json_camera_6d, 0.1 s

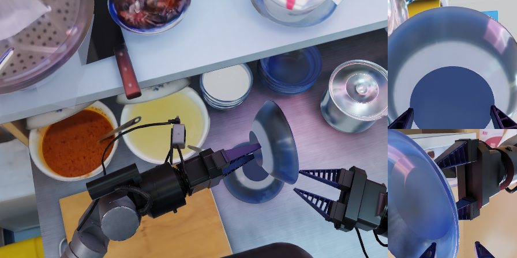R 201 100 782, -94 -32 14, -35 87 -35, 35. L 114 44 813, 90 -41 16, 2 -33 -94, 69. Camera 1084, 0 -37 -93
{"right": {"position": [0.201, 0.100, 0.782], "rotation": [0.005, 0.381, 0.925, -0.353, 0.866, -0.354], "gripper": 0.035}, "left": {"position": [0.114, 0.044, 0.813], "rotation": [-0.442, -0.849, 0.289, 0.018, -0.330, -0.944], "gripper": 0.069}}

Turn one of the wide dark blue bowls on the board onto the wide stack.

{"right": {"position": [0.195, 0.099, 0.782], "rotation": [0.008, 0.382, 0.924, -0.350, 0.867, -0.355], "gripper": 0.036}, "left": {"position": [0.119, 0.039, 0.808], "rotation": [-0.443, -0.850, 0.286, 0.011, -0.324, -0.946], "gripper": 0.043}}
